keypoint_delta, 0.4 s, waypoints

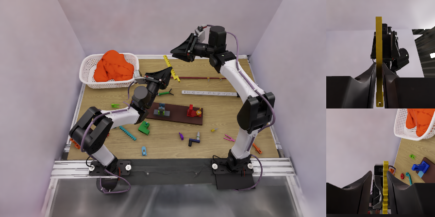R 55 588 625, -89 18 42, 29 94 20, 26. L 29 623 554, 39 -27 88, -27 -95 -17, 10. Camera 938, 0 87 49, 100 -1 0

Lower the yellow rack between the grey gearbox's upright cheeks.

R500500500 L500495502496500500492481498
